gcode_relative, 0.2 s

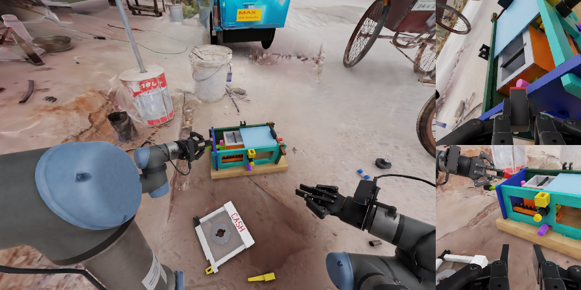R 338 -255 252, 60 70 -39, 70 -70 -17, 27. L 591 99 201, 61 -70 -37, -61 -11 -79, 19. Camera 94 4 750, 66 6 -75, 6 -100 -3

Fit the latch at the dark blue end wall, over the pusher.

T1 G91 G1 X0.0 Y0.0 Z0.0 A0.0 B0.0 C0.0 S27.2
T2 G91 G1 X-7.8 Y-1.4 Z-12.1 A1.3 B-7.5 C-0.1 S0.2
